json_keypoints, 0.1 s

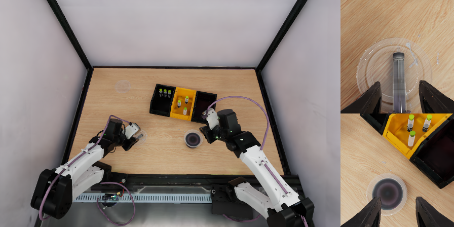R 247 -140 194, 50 45 -74, 65 -76 -1, 37. L 214 202 51, 46 -41 -78, -66 -75 1, 37. Camera -133 -22 968, 49 5 -87, 11 -99 0
{"right": {"points": [186.4, -194.1, 282.3, 228.3, -119.0, 193.9, 265.3, -161.8, 193.2]}, "left": {"points": [158.8, 251.7, 144.9, 195.6, 180.6, 51.0, 233.3, 224.0, 50.6]}}

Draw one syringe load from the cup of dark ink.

{"right": {"points": [186.3, -194.2, 282.1, 228.4, -119.3, 193.7, 265.1, -161.7, 193.0]}, "left": {"points": [162.0, 248.9, 135.1, 200.0, 179.4, 40.5, 237.0, 223.8, 40.4]}}
